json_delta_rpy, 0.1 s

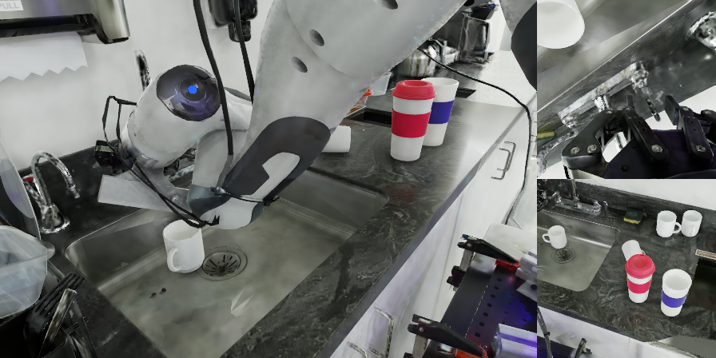R 720 293 94, 81 -13 -57, 42 81 42, 42. Camera 113 582 384, 59 -66 -46, -76 -65 -4

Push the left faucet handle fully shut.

{"arm": {"position": {"x": 2.3, "y": 6.9, "z": -0.2}, "rotation": {"roll": 3.0, "pitch": 0.4, "yaw": -0.7}, "grip": 0.49}}
